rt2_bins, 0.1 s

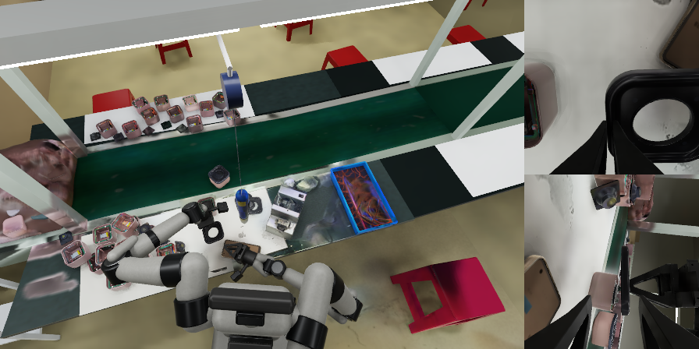R 270 138 85, 34 92 -18, 0 19 98, 39. L 372 233 94, 1 -17 -99, -91 -41 6, 5. Camera -82 -20 1304, 51 3 -86, 8 -100 2

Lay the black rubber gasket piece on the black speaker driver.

0 128 127 129 129 128 128 142 132 129 130 128 128 128 255
